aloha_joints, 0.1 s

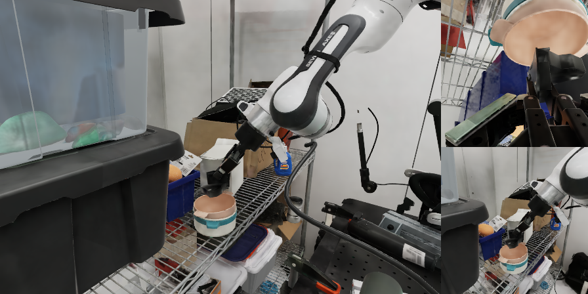R joints -51 39 47 -136 -9 190 -38, 618 51 157, 50 36 -79, -50 86 7, 15. Camera 185 579 453, 60 -74 -30, -78 -63 0
[-0.881, 0.679, 0.819, -2.367, -0.151, 3.319, -0.658, 0.17]

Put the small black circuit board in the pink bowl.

[-0.825, 0.729, 0.762, -2.342, -0.147, 3.355, -0.677, 0.00]
